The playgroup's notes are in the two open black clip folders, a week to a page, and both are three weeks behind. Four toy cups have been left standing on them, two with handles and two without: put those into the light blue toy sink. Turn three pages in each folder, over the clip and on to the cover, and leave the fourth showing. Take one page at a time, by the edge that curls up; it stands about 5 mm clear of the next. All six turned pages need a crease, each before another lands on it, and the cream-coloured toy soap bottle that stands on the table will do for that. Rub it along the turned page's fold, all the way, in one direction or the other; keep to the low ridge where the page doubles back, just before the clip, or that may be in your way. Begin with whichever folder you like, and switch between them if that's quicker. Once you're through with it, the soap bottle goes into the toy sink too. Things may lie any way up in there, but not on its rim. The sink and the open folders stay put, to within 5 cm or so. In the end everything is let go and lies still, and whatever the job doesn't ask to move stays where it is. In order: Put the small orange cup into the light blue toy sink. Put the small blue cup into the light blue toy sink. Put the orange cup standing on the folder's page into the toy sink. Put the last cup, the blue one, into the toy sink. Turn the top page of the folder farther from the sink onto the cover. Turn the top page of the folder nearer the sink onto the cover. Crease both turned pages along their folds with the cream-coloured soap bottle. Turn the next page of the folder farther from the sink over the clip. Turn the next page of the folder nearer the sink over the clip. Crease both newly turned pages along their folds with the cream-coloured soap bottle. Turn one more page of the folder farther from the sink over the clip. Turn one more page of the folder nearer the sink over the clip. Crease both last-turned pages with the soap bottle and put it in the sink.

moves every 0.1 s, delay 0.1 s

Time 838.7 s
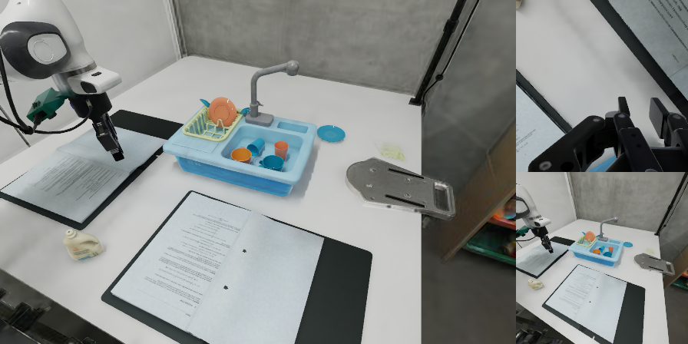C543 R410612385512599490454514588027e379472303

R519505452498481499500
R520505451498480498500
R518505453498481499500
R518505453498480499500
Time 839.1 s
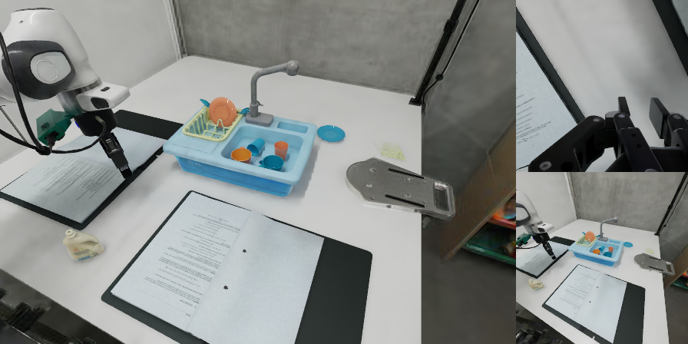C543 R418617372516598488438519576027e382469301

R519505452498480499500
R518504454498480499500
R519505453498480499500
R519505453498480499500
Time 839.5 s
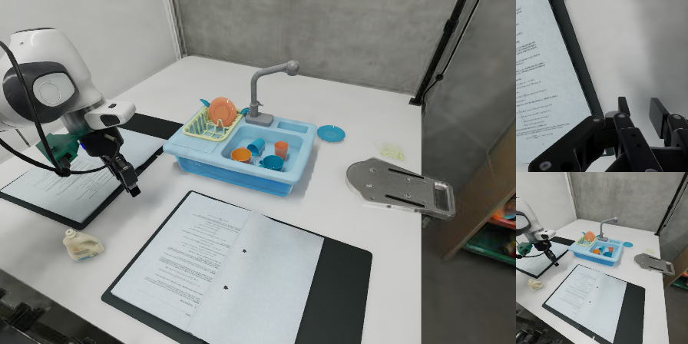C543 R424621362519597487427522564027e384468301

R519504455498481498500
R519507456498481498500
R517509459498482499500
R514511464499484499500
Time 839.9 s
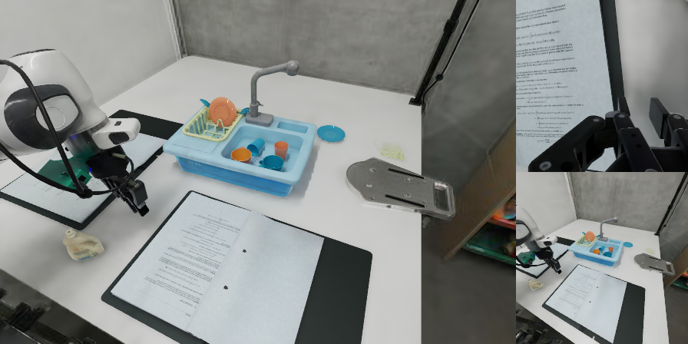C543 R431625350523596487417526549027e387468301

R511515474500489500500
R507518483501492499500
R504520489501495500500
R500516493501496500500
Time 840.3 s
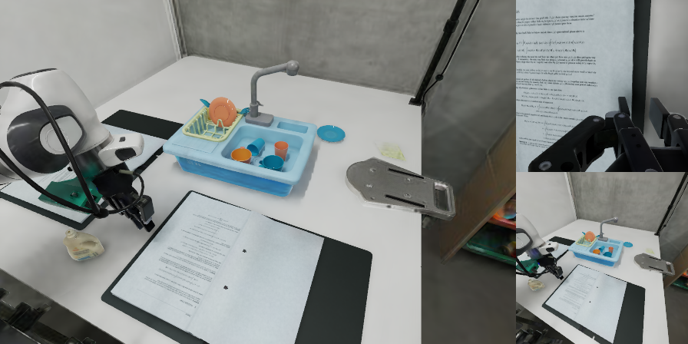C543 R435630343524596487413527541027e388469302

R500514496501497500500
R500512499502497500500
R501511501502497500500
R501510501502497500500
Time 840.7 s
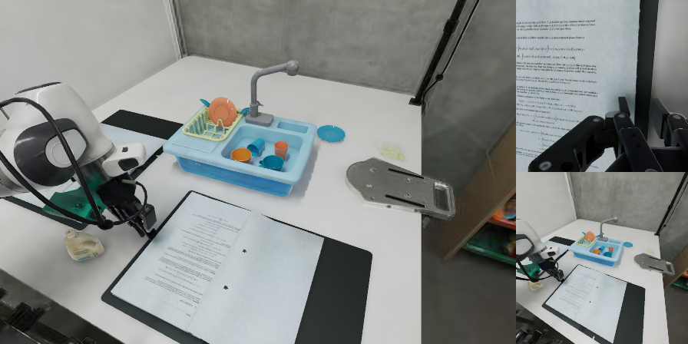C543 R435633341525596487413528540027e389472304

R502509500
R502509500
R503509500
R501507501
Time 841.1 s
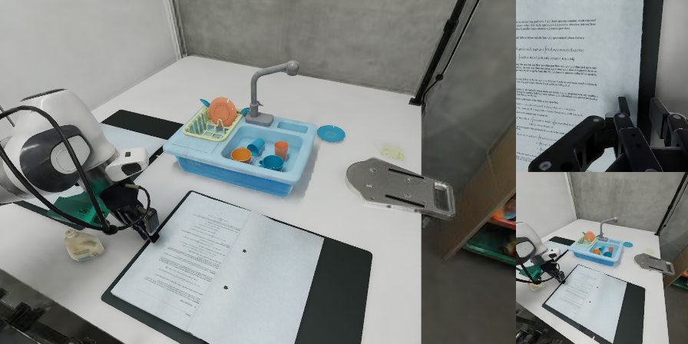C543 R436636341525596487413528540027e389474306

R500505501
R499503502
R498501502
R498501502
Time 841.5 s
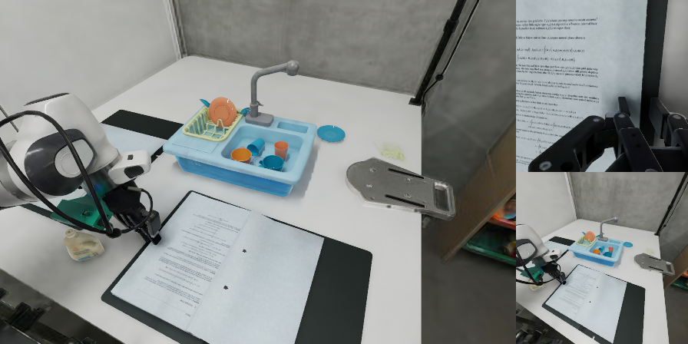C543 R437637341525596487413528540027e390475307

R498501501
hold
hold
R499500498
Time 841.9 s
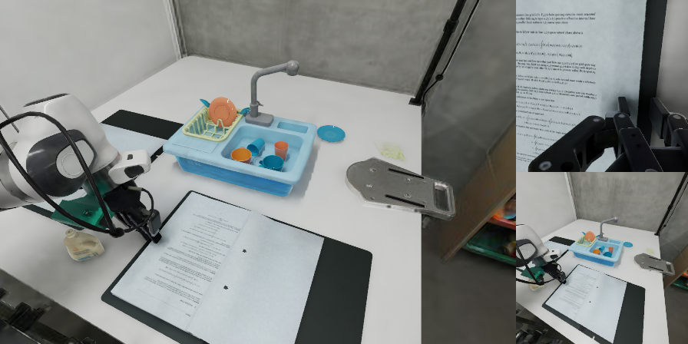C543 R437637342525596489412527538027e390476307

R499499497
R498498497
R498498498
R499498499
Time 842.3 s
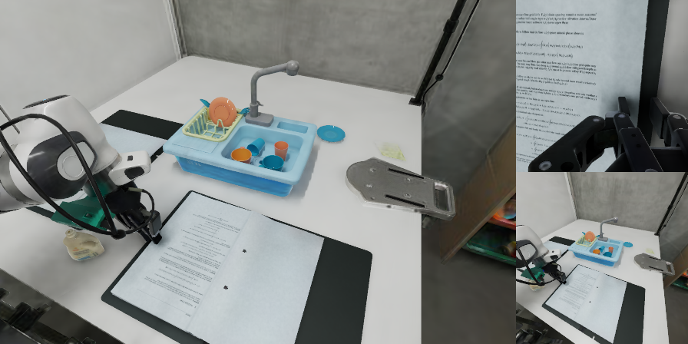C543 R437638341525596489411527538027e390476307

R499498500
R499498500
R503498501
R507498502
R510498503
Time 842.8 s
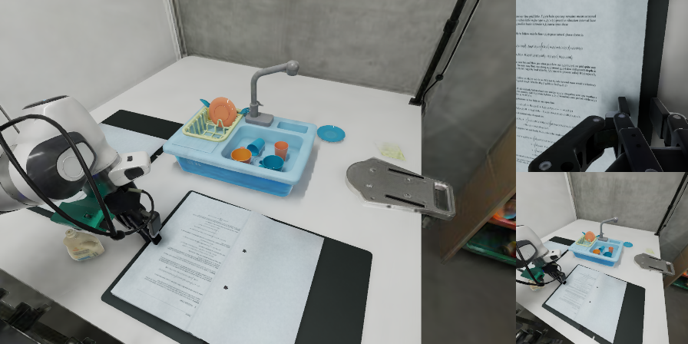C543 R437638341525596489412527538027e390476307

R512498504
R513498504
R512498506
R510498507
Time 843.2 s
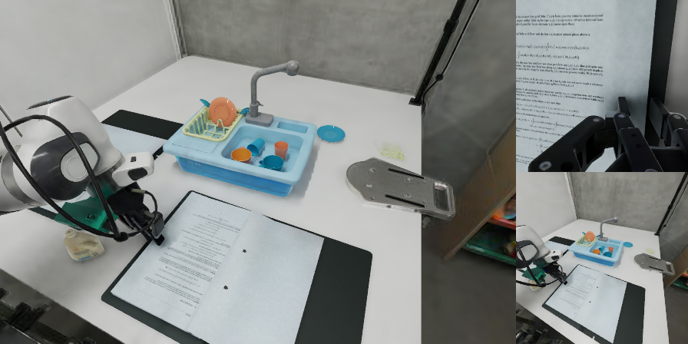C543 R439638341525596489412527539027e392476307

R510499507
R508499507
R507499506
R509496505
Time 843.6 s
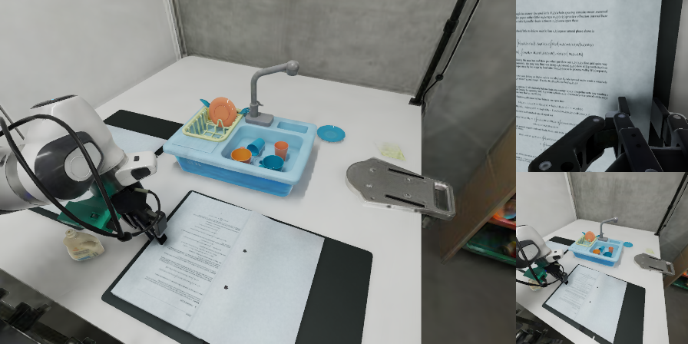C543 R440637341525596489412527540027e393476307

R511493504
R513488502
R514484501
R517479498
R520476495
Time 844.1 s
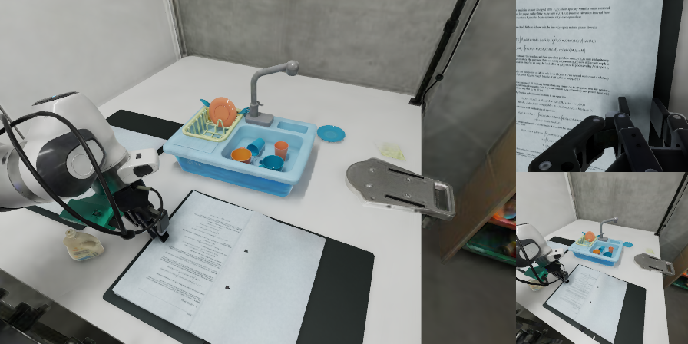C543 R442636342525596491412526540027e394475306

R521474491498499500472
R522473488497499500472
R517479488497499501476
R510485491497499501486
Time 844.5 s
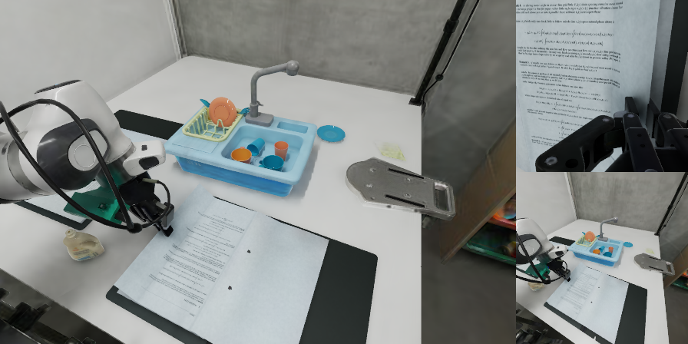C543 R448629341525596491412527540007e396471303

R503491494498499501493
R497496496
R496497497498498501500
R496497497498498501500
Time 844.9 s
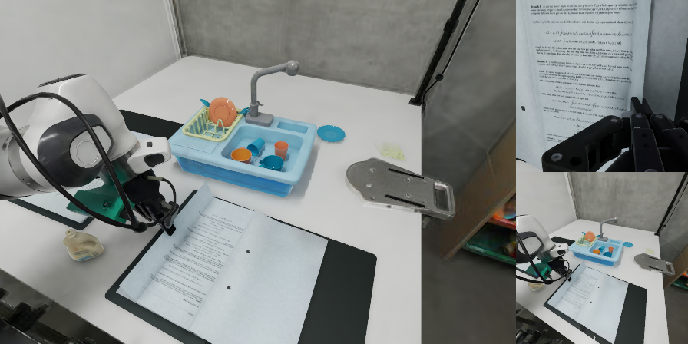C543 R450628340525596491412527540002e397469302

R496497498
R496498498
R496499498
R497500499
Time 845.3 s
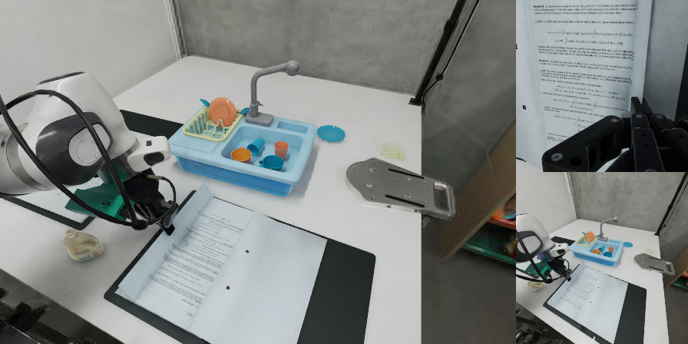C543 R449627340525596490412527539002e397468301

hold
hold
hold
hold
R501500500500501500526
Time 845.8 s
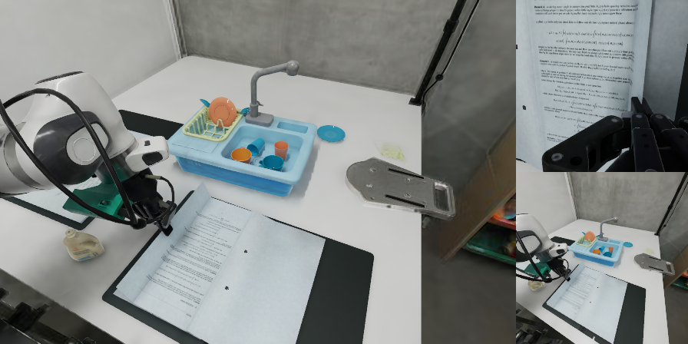C543 R448627339524596489411527538002e397468301

R501500500500501500526
R501500501500501500523
R503499501500501499514
R503499501500501499505
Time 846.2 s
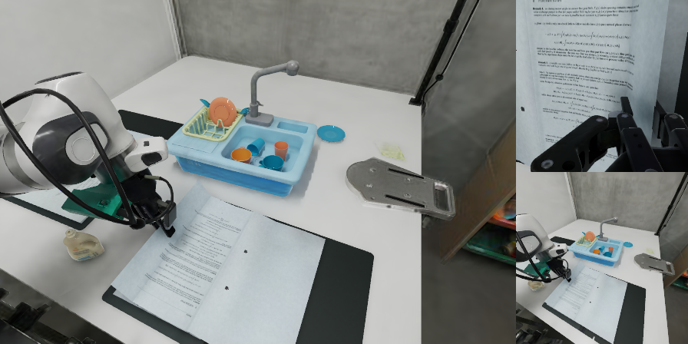C543 R448627339524596489411527538025e397468301

R503499501
R504499501
R504499501
R504499501
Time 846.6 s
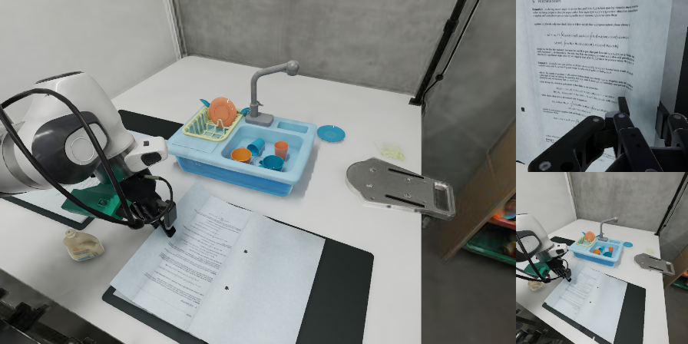C543 R448627339524596489412527538028e397468301

R502500501
hold
hold
R494500503
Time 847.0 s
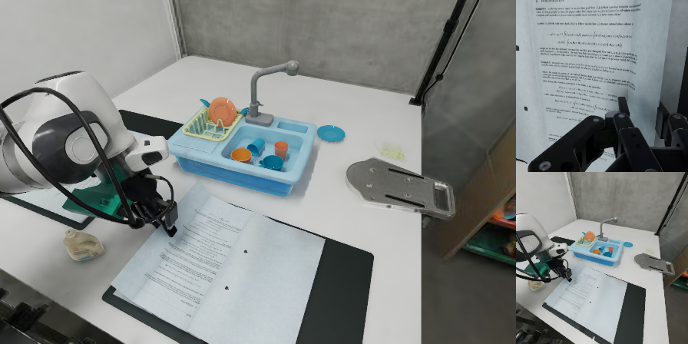C543 R448627339525596489412527538028e396468301

R487500503
R481500504
R477499504
R476499503
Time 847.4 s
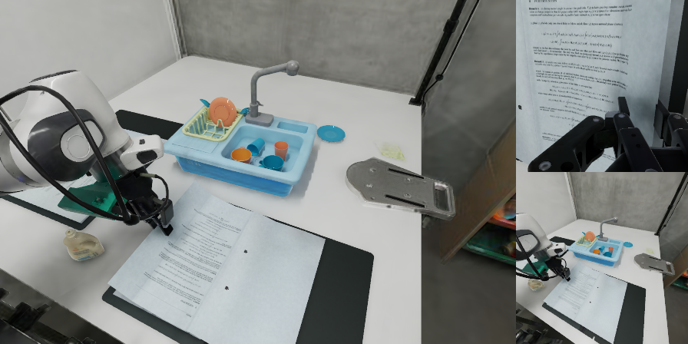C543 R445627340525596489412527538028e394468301

R477499502
R482503500
R486508498
R492513496
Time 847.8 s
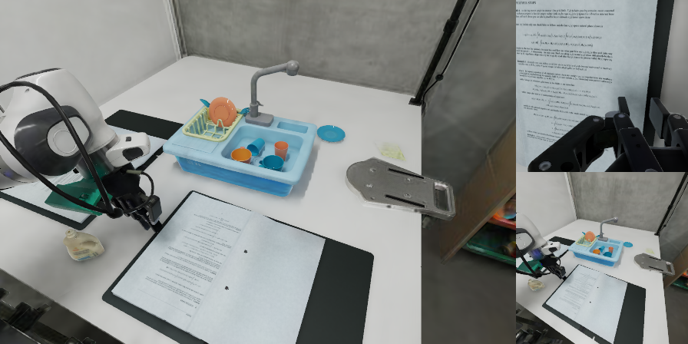C543 R439627342525596489412528538028e391468301

R495518495
R497521496
R498523498
R499522501
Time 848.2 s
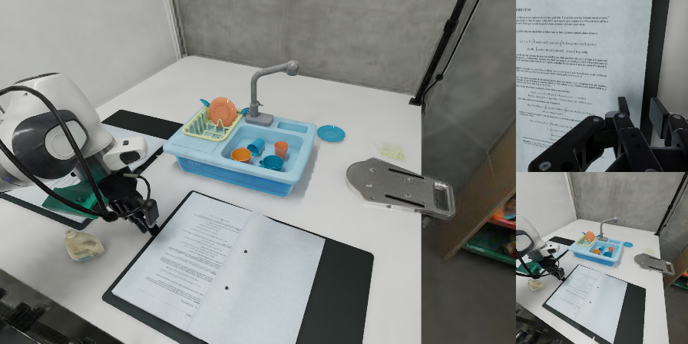C543 R437629341525596487412528538028e390469302

R499521503
R500521504
R500521505503501501500
R500520505503501501500
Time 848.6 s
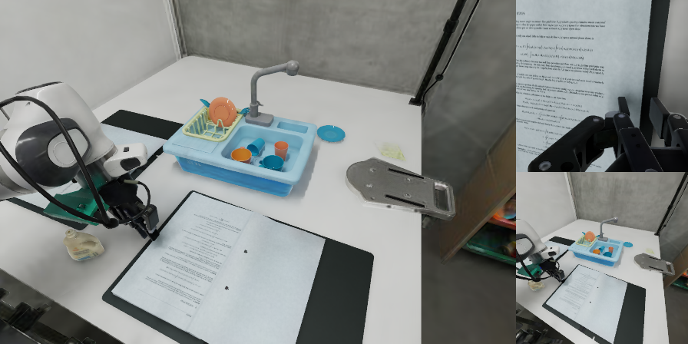C543 R437632340526596487412529537028e389471304

R501517505503501501500
R501514505
R500512505
R500510505
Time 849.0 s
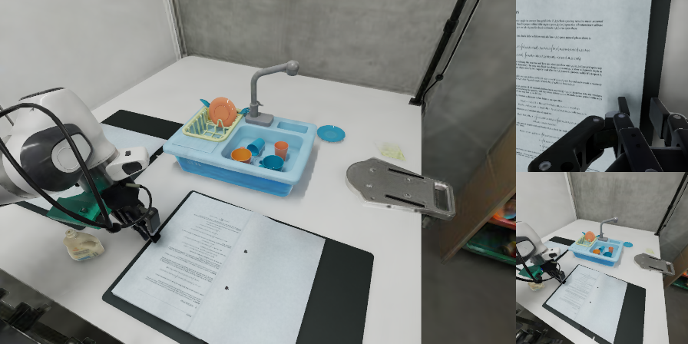C543 R437634340526596487412529538028e389473305

R499510504
R500509503
R501507502
R501504501
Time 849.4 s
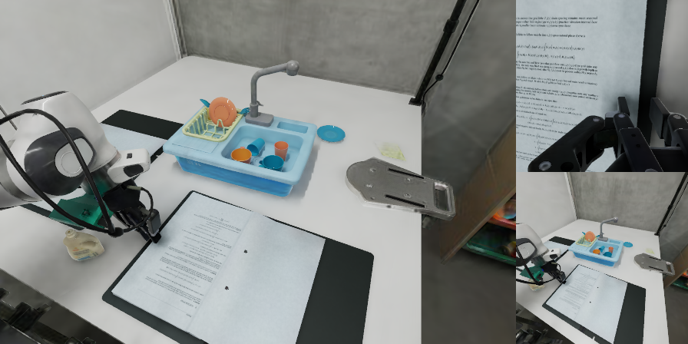C543 R437636341525596489412527539028e391475306

hold
hold
R499498500
R499498500
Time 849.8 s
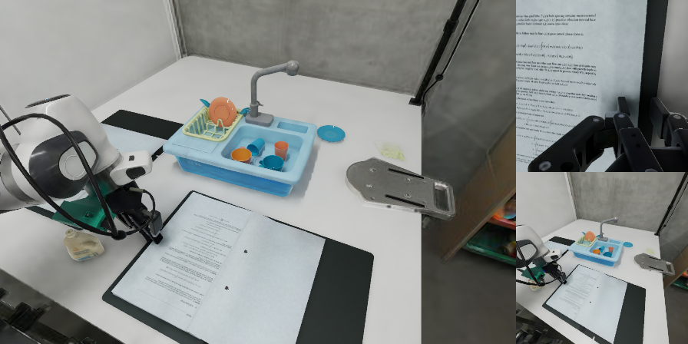C543 R437637341525596489412527539028e391476307

R499498499
R499498499
R499498499
R499498499
R499498499
R499498499
R503498500
R508498502
R510498502
R513498503
R513498502
R513499502
R512499501
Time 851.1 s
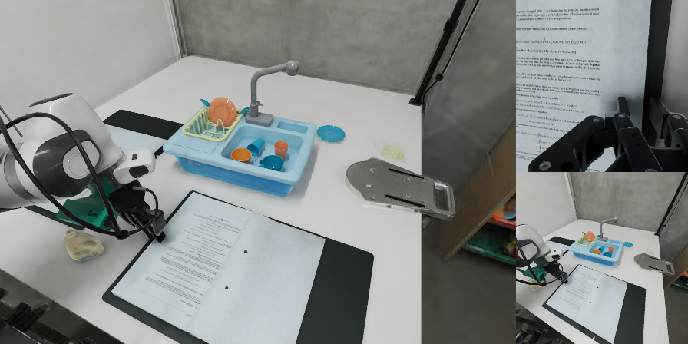C543 R439637342525596490413527541028e392476307

R512499501
R510500501
R508500500
R509497499498498500500
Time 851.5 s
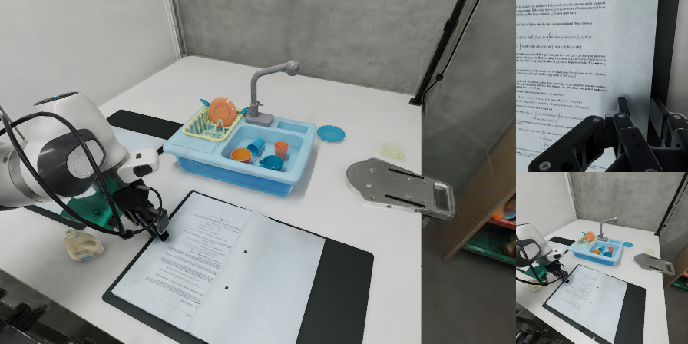C543 R441637343525596490413526541028e393476307

R510494497498498500500
R512490496498498500500
R513485495498498500500
R517480493498498500500
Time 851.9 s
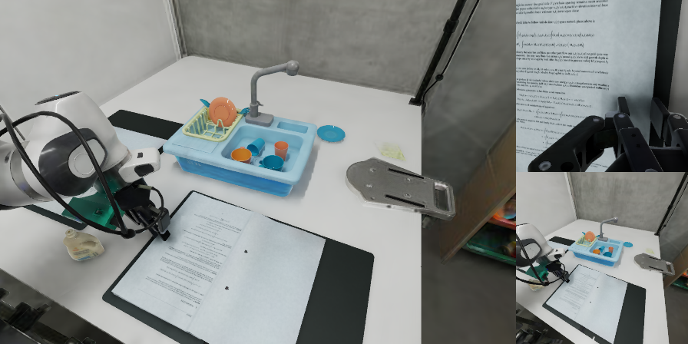C543 R442636343525596491413527541028e394475306

R520475490497498501500
R521473487497498501472
R522472484497498501472
R516479484498498501476
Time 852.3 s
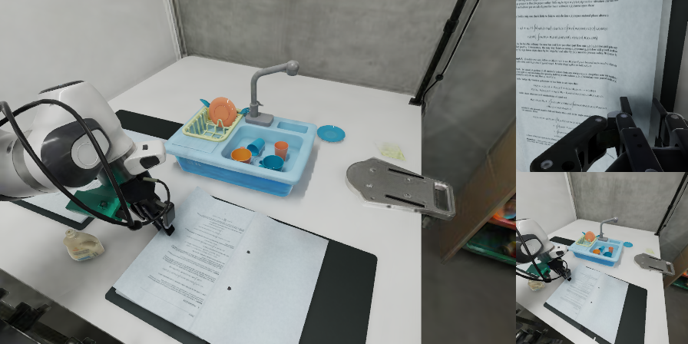C543 R446631343525596490413527541019e395472304

R508486486498498501485
R501492489498498501495
R496496492498498501500
R496497492498498501500
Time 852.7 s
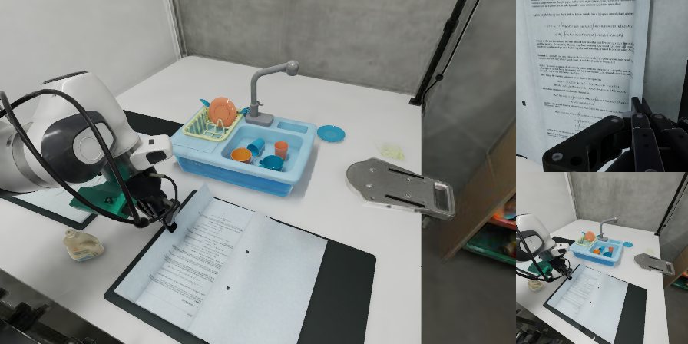C543 R450628342526596491413527541001e397469302

R497497492498498501500
R497497492
R498497494
R499497496
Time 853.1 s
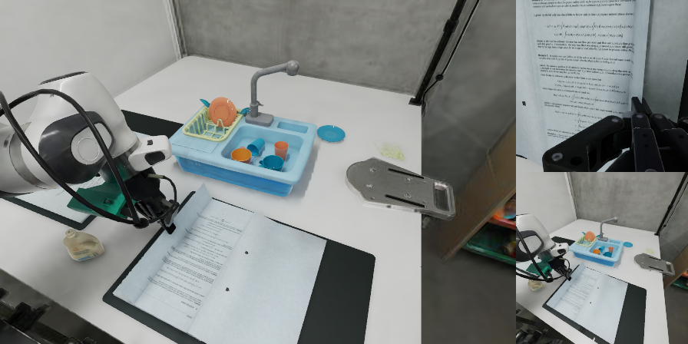C543 R449627340525596490412527539001e397469301

R500498498
hold
hold
hold
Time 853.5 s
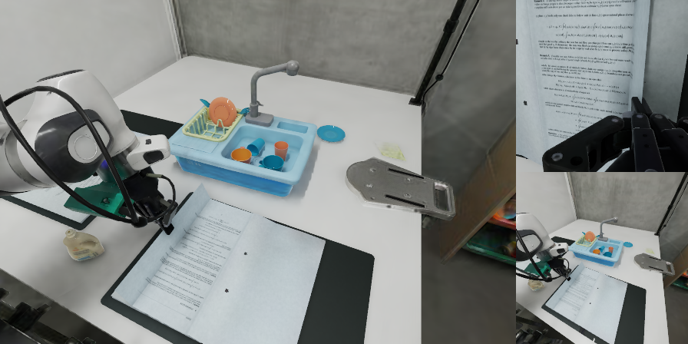C543 R449627340525596489412527539001e397468301

hold
hold
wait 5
R504478498500500501498
R506455496501500502498
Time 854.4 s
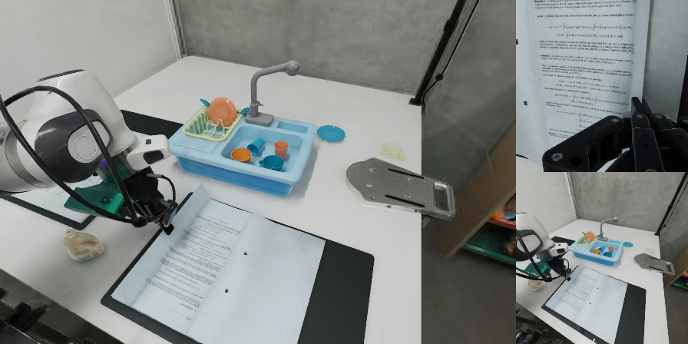C543 R449626340525596489412527539001e397467300

R515435493502499504498
R523423490503499506498
R535426488505498509498
R544434488506498511498
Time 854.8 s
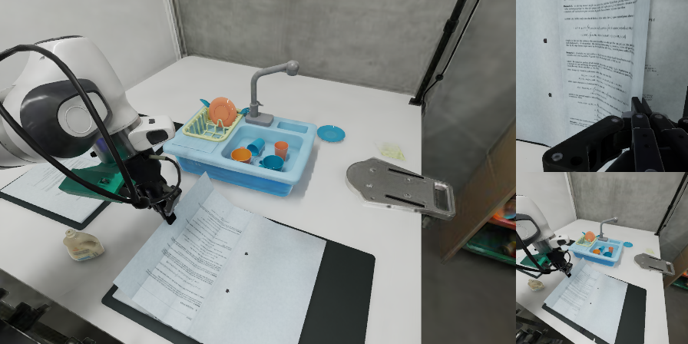C543 R454612338522597489411525539001e400458290

R547452489506498510498
R544467492506498509498
R532481499505498506498
R531491502504498505498
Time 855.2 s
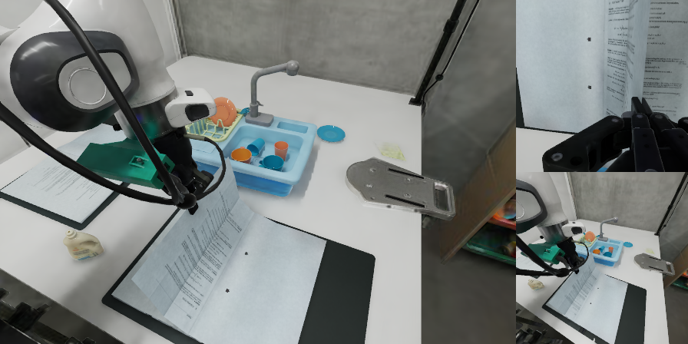C543 R470598331513599493409515539001e409449276

R533496503504498505498
R540500503503498505498
R546503502503499504498
R549509502502499502498
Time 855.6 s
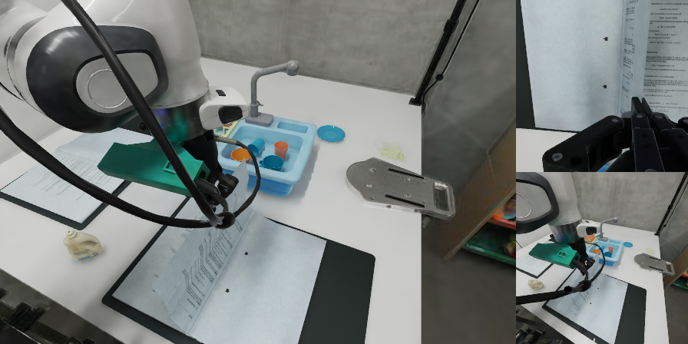C543 R479595327508600495408509539001e413449273

R549515503502499501498
R546520505
R543523505
R535523505
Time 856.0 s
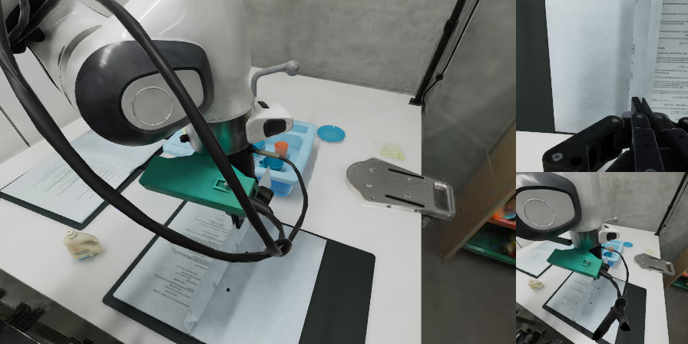C543 R491597322506600496408507539001e419452274

R528523505
R523521504
R520521502
R516517504
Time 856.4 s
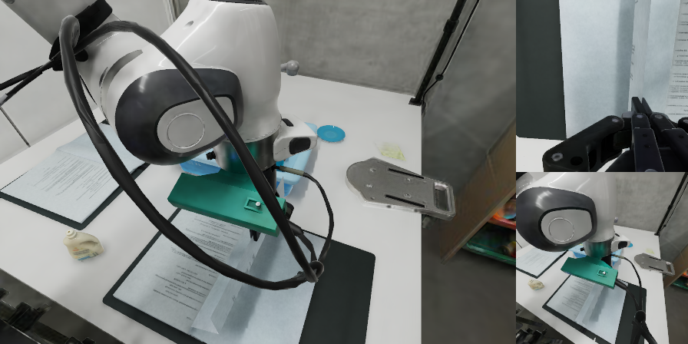C543 R498602320505600495408507539001e424456276

R512513506
R508511508502499500514
R505510509502499500510
R505509510502499500508
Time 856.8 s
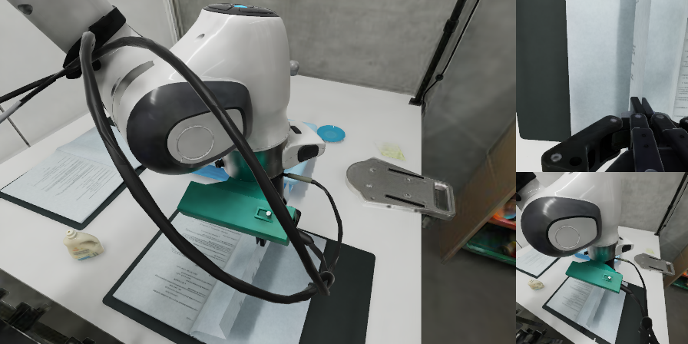C543 R500604319505600496408506538013e426457277

R506507510
R507504508
R505501505
R503499502
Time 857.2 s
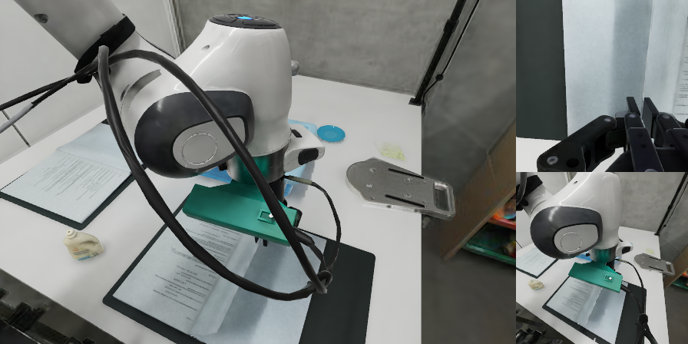C543 R500606321505600497408506538012e427459279

R501498500
R500498499
R499498499
R498498499
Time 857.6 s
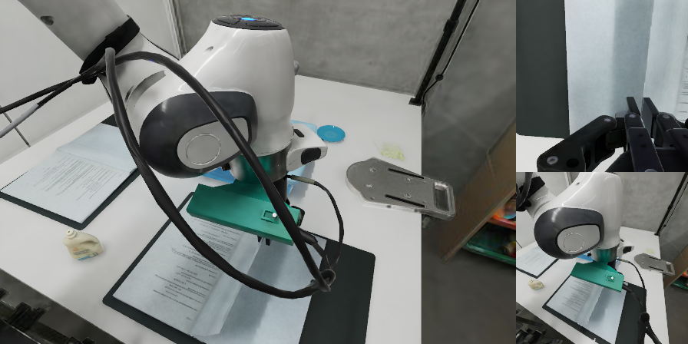C543 R501606321506600497408506538012e428459279

R499485499500500500540
R500471498500500500540
R501458498500500500540
R500448495499500500540
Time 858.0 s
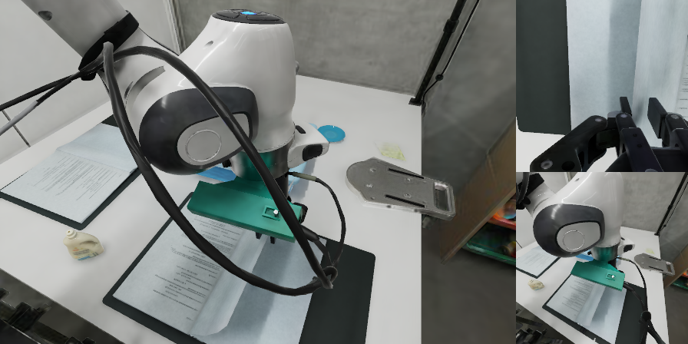C543 R502603322506600499408506538029e427458278

R498458493498500501540
R495472493498501501531
R492486493498501501522
R492495492497500501513
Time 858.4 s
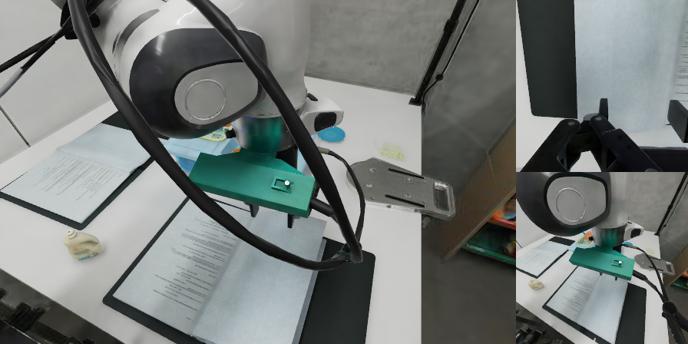C543 R504592322507600500408506538065e424454273

R491499492496500501500
R491499492497500501500
R493498494
R495497496
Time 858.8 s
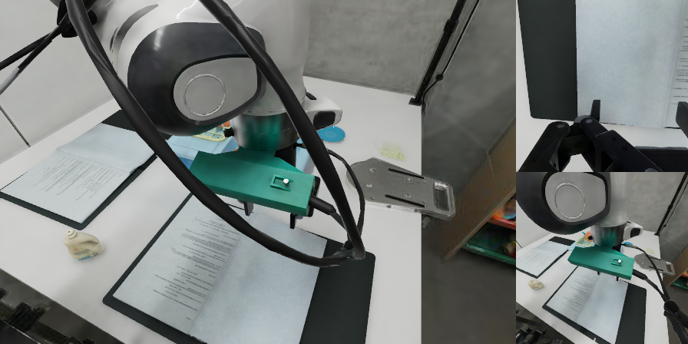C543 R503592321506600499407506537074e423453273

R497496497
R498496498
R499497499
hold
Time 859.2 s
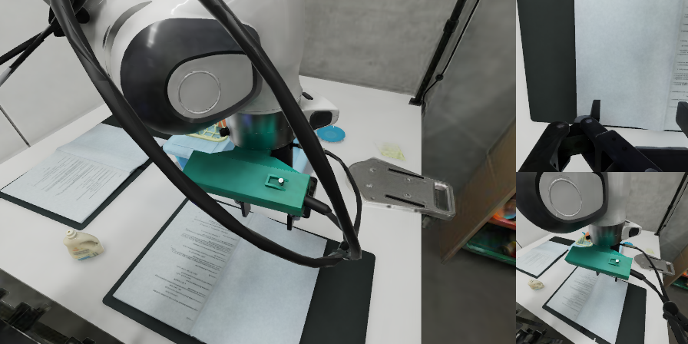C543 R502592320506600498408506538074e422453272

hold
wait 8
R499502502e500501502
R493504507500502499500e498501504
R483506514500504499500e494501507
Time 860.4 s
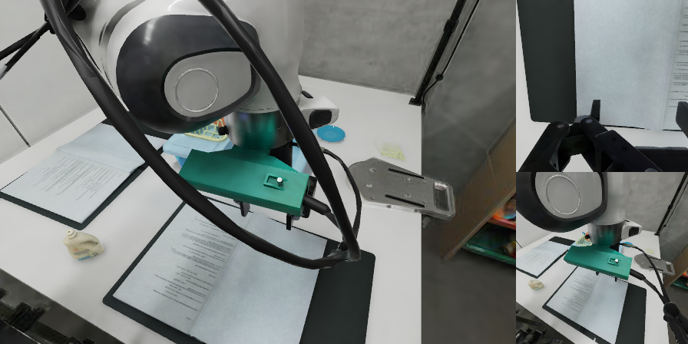C543 R502591320506600498408506538074e422452272

R471510522501506499500e490500509
R459513529502508499500e485500512
R449515533503511499500e481500513
R440517535503513499500e477499514
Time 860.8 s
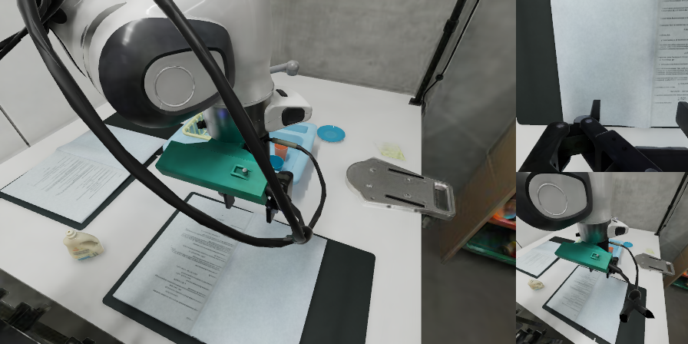C543 R493594327505600497410506544074e419452274

R432517534504515499500e474499514
R427518532504517499500e471498513
R422518527504518498500e468498512
R419518521505519498500e466498510
